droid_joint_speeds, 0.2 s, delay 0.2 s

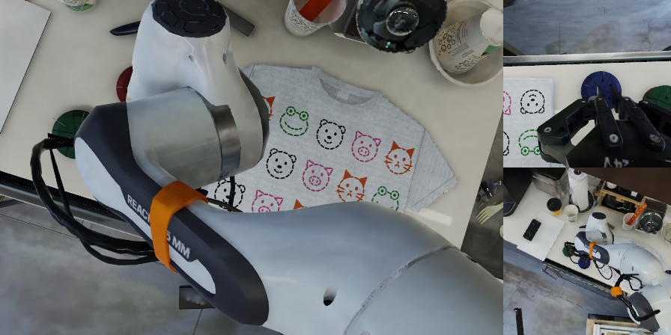R joints 14 32 17 -108 13 121 42, 438 343 248, -43 16 -89, 36 93 -1, 17. Camera 439 300 1010, 1 -15 -99, 1 -99 15

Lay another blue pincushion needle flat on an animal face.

[0.02, -0.01, 0.02, -0.08, 0.03, 0.08, 0.02, 0.81]
